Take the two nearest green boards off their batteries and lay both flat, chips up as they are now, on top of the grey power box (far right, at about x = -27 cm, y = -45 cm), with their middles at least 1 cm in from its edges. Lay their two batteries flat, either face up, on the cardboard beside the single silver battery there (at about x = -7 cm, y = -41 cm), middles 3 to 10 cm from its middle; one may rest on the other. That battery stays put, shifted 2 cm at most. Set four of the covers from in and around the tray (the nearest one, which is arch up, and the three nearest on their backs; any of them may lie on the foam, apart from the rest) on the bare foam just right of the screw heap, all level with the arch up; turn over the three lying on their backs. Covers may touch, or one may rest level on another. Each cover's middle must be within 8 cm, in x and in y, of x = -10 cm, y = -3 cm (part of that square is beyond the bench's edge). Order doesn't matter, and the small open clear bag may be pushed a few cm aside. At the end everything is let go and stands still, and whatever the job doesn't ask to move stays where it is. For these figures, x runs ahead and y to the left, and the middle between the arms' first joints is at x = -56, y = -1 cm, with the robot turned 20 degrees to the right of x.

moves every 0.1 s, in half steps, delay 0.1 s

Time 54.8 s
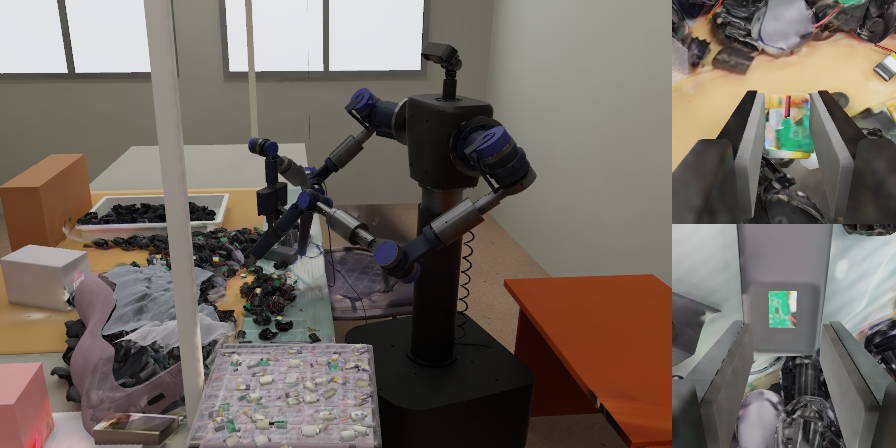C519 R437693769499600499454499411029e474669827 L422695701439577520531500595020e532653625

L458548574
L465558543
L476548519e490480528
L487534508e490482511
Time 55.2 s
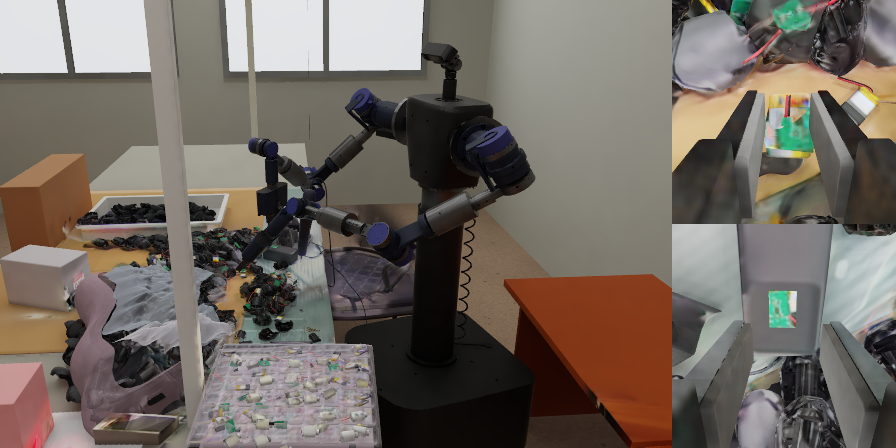C519 R437693769499600499454499411029e474669827 L414706714439577521533500594020e528647640

L490516503
L496504501
hold
hold
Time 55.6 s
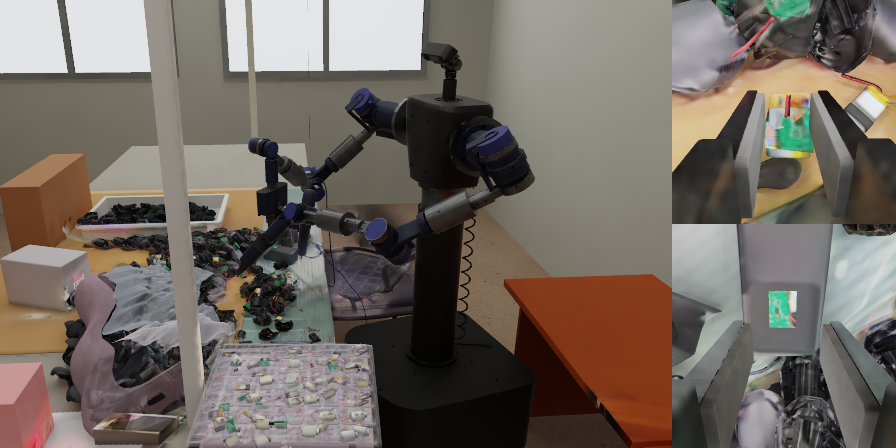C519 R437693769499600499454499411029e474669827 L413709715439577521533500594020e527645641

hold
L496514501
L493526502
L493526502
L493520502e494488506
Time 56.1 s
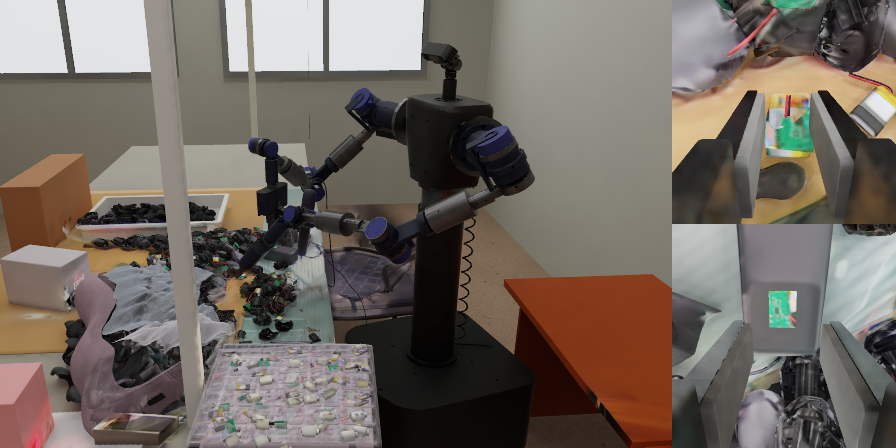C519 R437693769499600499454499411029e474669827 L411712715439576521533500594020e527644643

L495516502e491486501
L495510502
L496506499500502500514
L497500501500502500508
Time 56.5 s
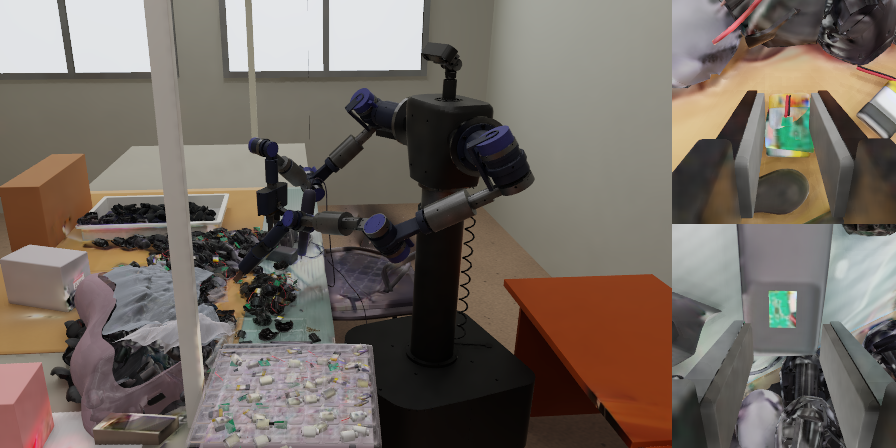C519 R437693769499600499454499411029e474669827 L411715715439577522533500594024e526642644

L500500500
hold
hold
hold
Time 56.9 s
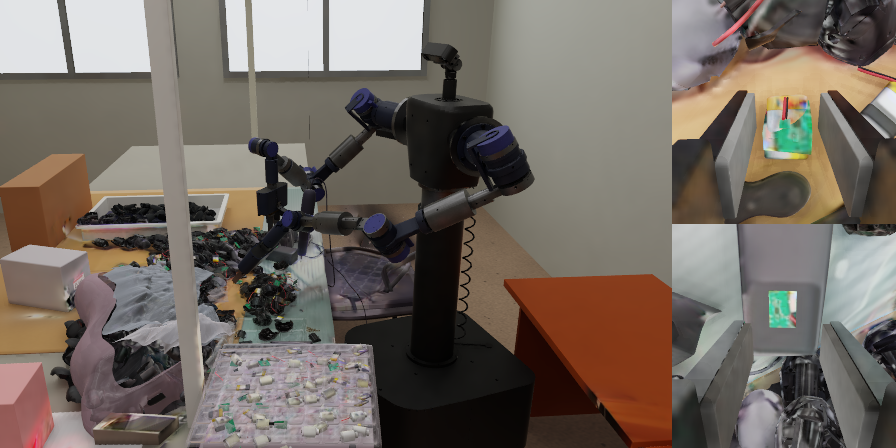C519 R437693769499600499454499411029e474669827 L410715715440577522534500594029e526642643

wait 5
L512468496500498500500
L524436492502494501500
L541418468501484504512
L556410446500476506512
L567440416500472506500
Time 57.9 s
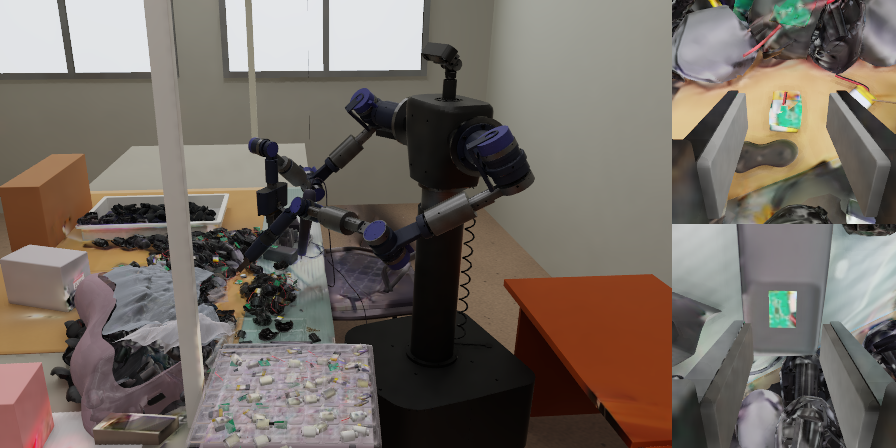C519 R437693769499600499454499411029e474669827 L417701712437575518526500597038e527645634

L571470398502468507500e536548417
L574494389500466506500
L573500388499464508500
L575506387499462508500
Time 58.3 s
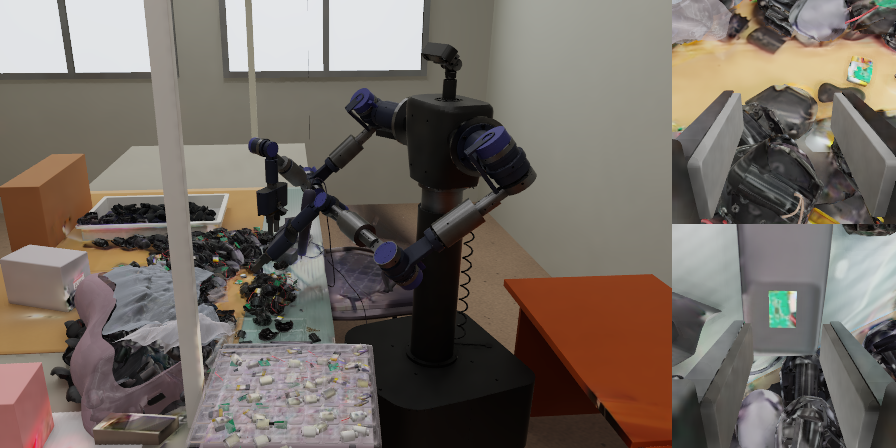C519 R437693769499600499454499411029e474669827 L432694691430572502502499600040e534655619

L575504387497460508500
L574502389497458508500e563552478
L572502390497458509500e565550485
L576504389497458509500
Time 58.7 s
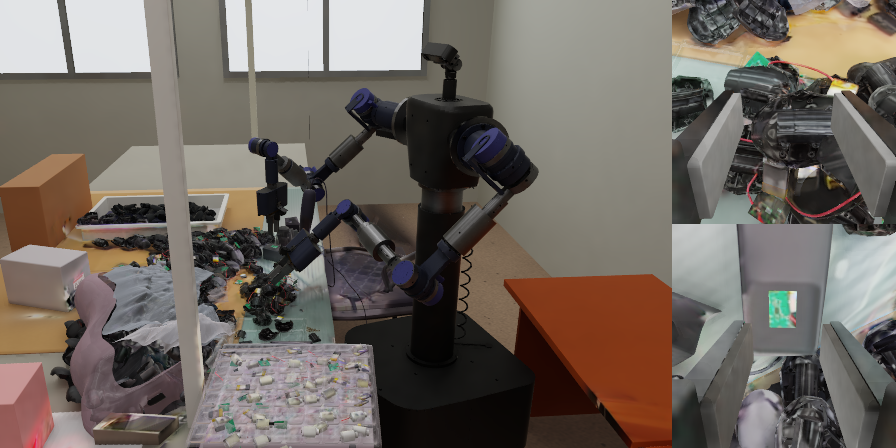C519 R437693769499600499454499411029e474669827 L447695668429567479472500596040e545665612

L576504389497458508500
L574504389495458507500
L574502389494456506500
L576500389494458506500
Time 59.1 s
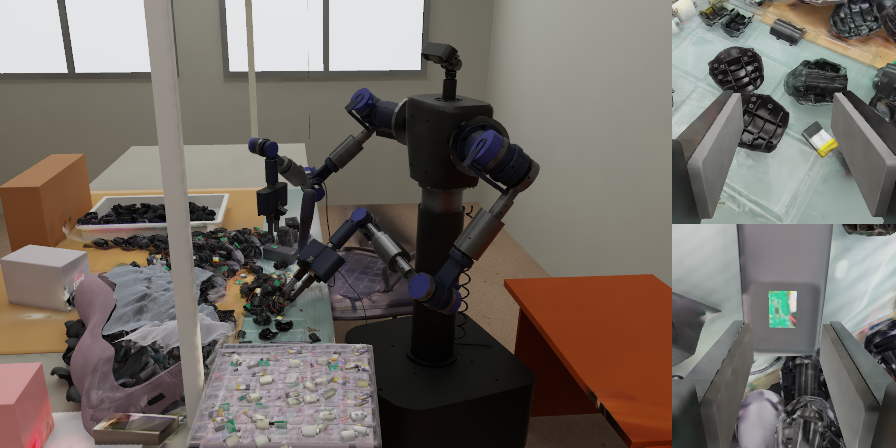C519 R437693769499600499454499411029e474669827 L463695644435562455443500582040e556671608

L576500391494460506500e552524487
L576502389494460506500e552522485
L576504391494460506500
L576502391492464504500
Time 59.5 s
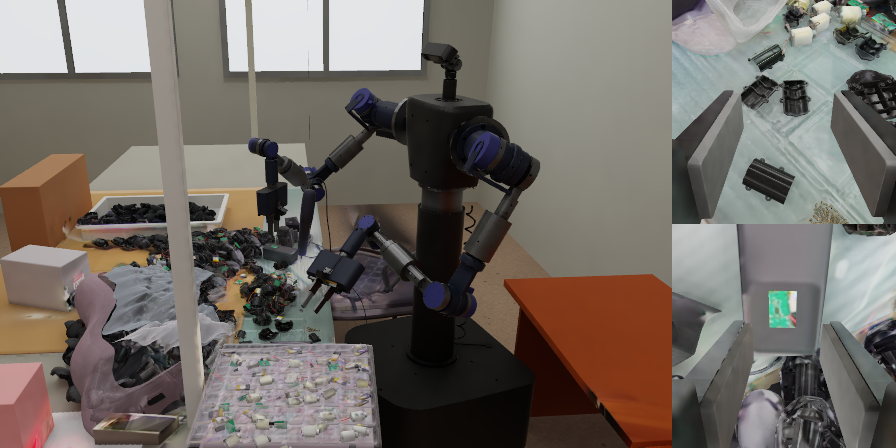C519 R437693769499600499454499411029e474669827 L479695621449556435421500562040e566675604

L576500391492466504500
L567514390495468502500
L559528391495472502500
L533546416496480501500
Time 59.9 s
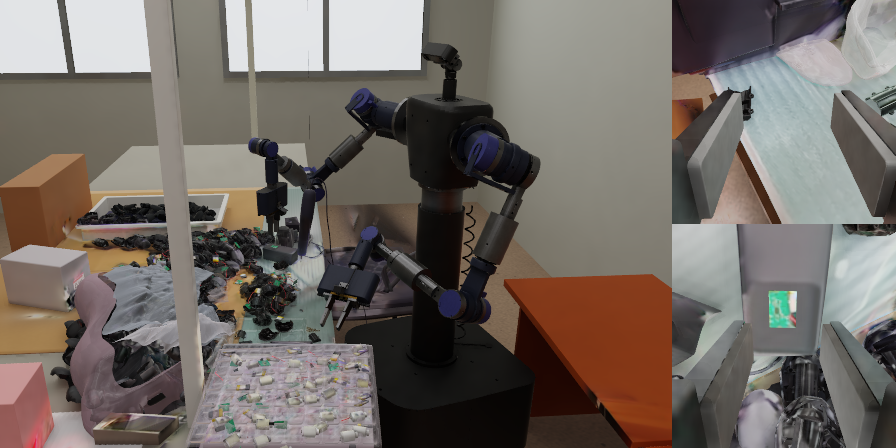C519 R437693769499600499454499411029e474669827 L493696599465552422409499541040e575677597

L512558438496486501500e533506491
L501548462498492499500e524506498
L497538478
L495520490
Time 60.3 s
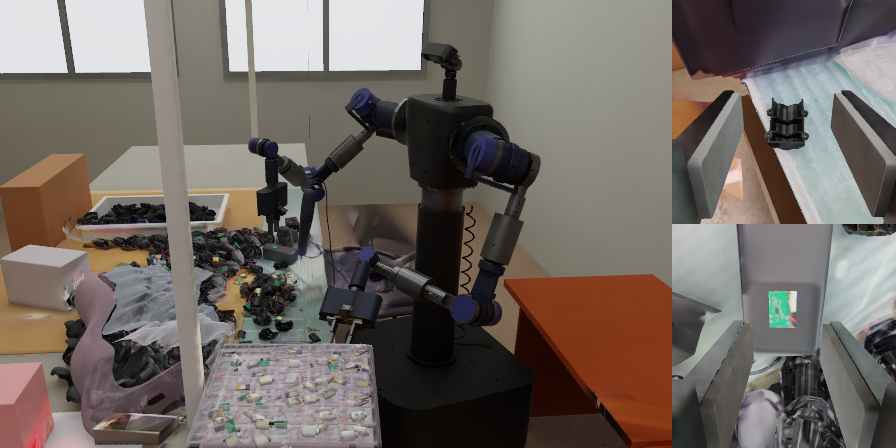C519 R437693769499600499454499411029e474669827 L496706587472550418405500532040e581678593

L499506496
hold
hold
L497516490
L496532482
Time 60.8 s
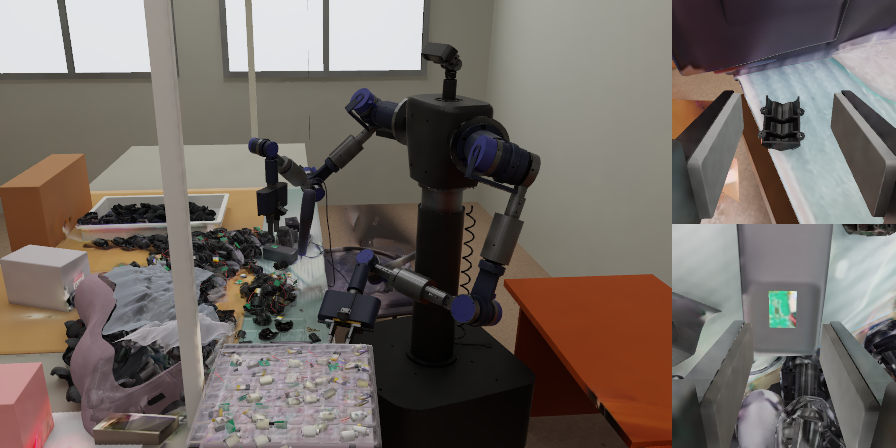C519 R437693769499600499454499411029e474669827 L495708586472550418405500532040e581678593

L496532482
L497526484
L498518489
L498510493
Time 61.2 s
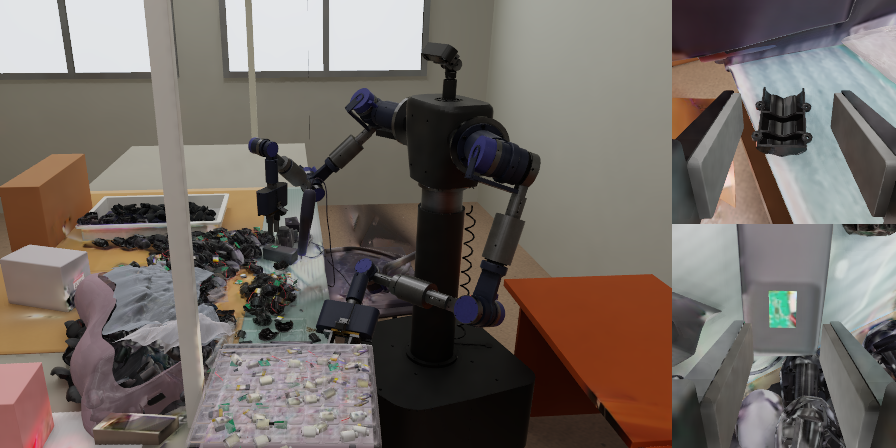C519 R437693769499600499454499411029e474669827 L494714583472550418405500532040e583678592

L499504497
hold
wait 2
L500500500500500500495
L500500500500500500495
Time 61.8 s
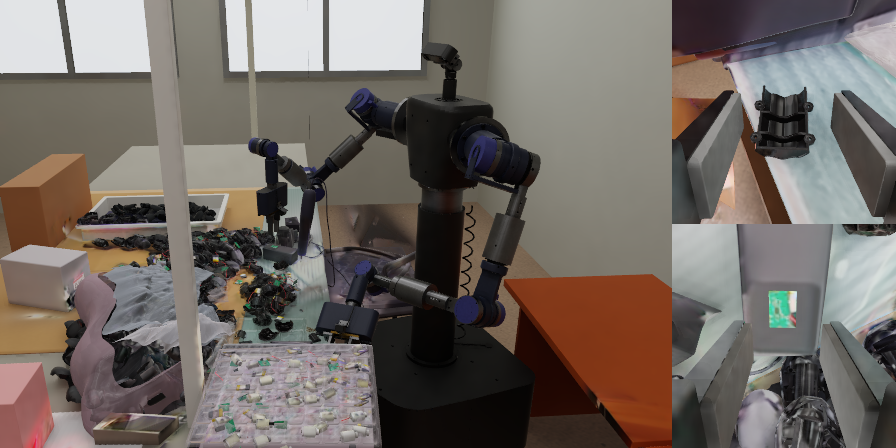C519 R437693769499600499454499411029e474669827 L494715582472550418405500532039e583678591

L500500500500500500495
L500500500500500500495
L500500500500500500495
L500500500500500500495
